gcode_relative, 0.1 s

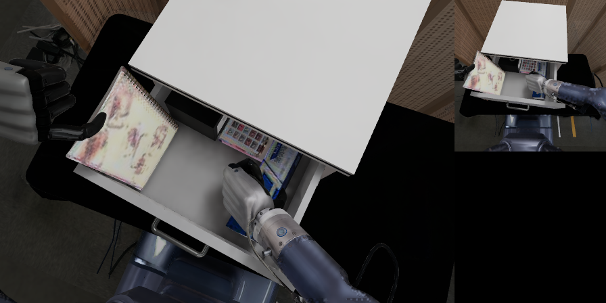R 366 -89 462, 33 -43 -84, 16 90 -40, 50, tips -9 95 120, -21 136 143, -21 85 84, -35 80 71, -51 87 61. L 347 190 654, 45 -32 -83, -13 -95 29, 55, tips -16 96 122, -9 140 139, 6 84 83, 22 84 71, 39 90 64. Camera 267 -44 1050, 22 8 -97, 35 -94 0

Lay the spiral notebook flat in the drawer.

T1 G91 G1 X0.0 Y0.0 Z0.0 A0.0 B0.0 C0.0 S35.9
T2 G91 G1 X0.0 Y0.0 Z0.0 A0.0 B0.0 C0.0 S51.6
